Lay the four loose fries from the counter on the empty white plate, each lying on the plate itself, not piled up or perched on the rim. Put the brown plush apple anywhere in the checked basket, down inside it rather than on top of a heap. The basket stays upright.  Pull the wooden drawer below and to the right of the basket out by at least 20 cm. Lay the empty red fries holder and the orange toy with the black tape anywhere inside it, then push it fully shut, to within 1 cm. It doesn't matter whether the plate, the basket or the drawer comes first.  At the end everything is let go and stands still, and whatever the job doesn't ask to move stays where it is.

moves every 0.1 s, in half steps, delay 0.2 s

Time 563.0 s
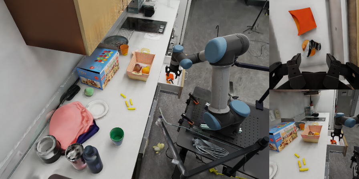C547 R576762531501600504593501463056

R527464488504446496500
R525468488504450494500
R523470487502454494500
R519476487502458494500
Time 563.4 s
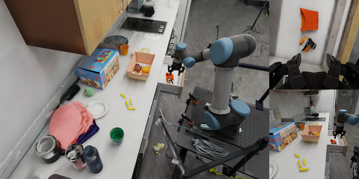C547 R580756529501600507600499493056

R517480489502466496500
R513486491502474498500
R510492495500484498500
R506500496498492498500
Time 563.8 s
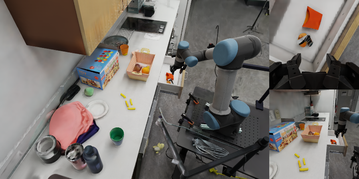C547 R583750527502599510598496522056

R504504498
R502504498
hold
hold
